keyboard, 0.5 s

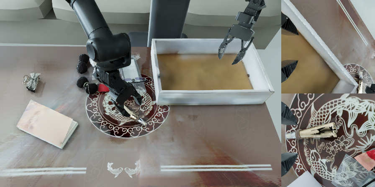R -6 792 427, 38 92 -10, 68 -21 71, 55. L 381 672 599, -30 81 -50, -76 11 64, 50. Camera 864, 3 84 54, 100 -3 0

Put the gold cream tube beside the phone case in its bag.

R> d2 f18 s2 q3 x1
